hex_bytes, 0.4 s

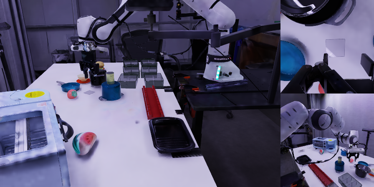R -293 443 1313, 1 100 1, 81 0 -58, 62. Camera 534, 0 38 92, 100 0 0

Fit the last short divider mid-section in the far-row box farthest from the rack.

8058019F18077FE8024C4
